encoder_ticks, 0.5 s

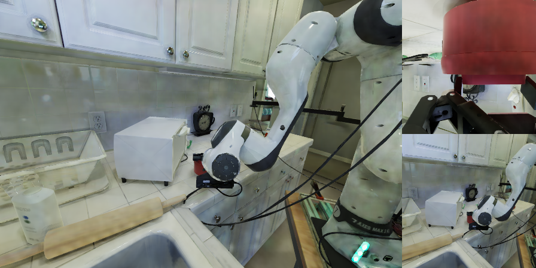R joints -22 14 36 -138 -92 106 149, 530 -100 84, 36 -86 -37, 92 39 1, 74. Camera 362 535 399, 29 -91 -31, -94 -32 6
1792,2212,2454,473,999,3258,3748,74

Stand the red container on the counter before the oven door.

1797,2245,2452,488,980,3243,3758,34
